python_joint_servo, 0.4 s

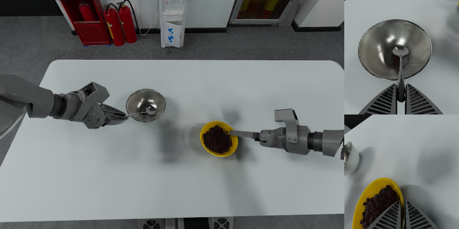R joints -64 -60 -25 -93 98 -57 2, 545 -173 38, 39 64 -67, 20 -77 -61, 5. L joints 34 66 53 -89 -30 40 -57, 603 270 81, 29 -46 -84, -85 -53 -1, 15. Camera 303 98 642, 48 -3 -88, -3 -100 2
right.servo_j([-1.122, -1.048, -0.439, -1.624, 1.715, -0.998, 0.030])
right.gripper.move(0.005)
left.servo_j([0.591, 1.147, 0.918, -1.549, -0.521, 0.698, -0.994])
left.gripper.move(0.015)

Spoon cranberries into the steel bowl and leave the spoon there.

right.gripper.move(0.000)
left.servo_j([0.600, 1.149, 0.915, -1.543, -0.524, 0.688, -0.990])
left.gripper.move(0.000)
